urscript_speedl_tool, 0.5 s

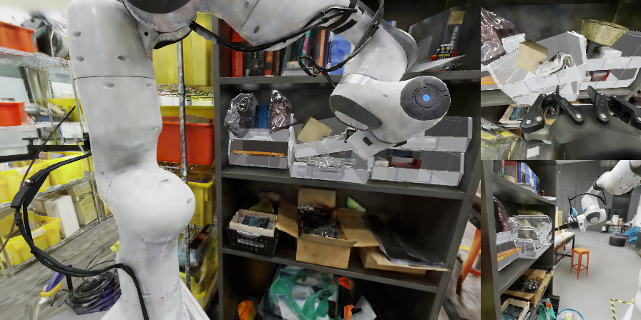R 389 119 630, 30 37 88, 94 3 -34, 70. Camera 289, 0 27 96, 100 -1 0

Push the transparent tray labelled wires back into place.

speedl(in_tool([-0.093, -0.053, 0.019, 0.01, 0.11, -0.02]), a=5)
rq_move(54)
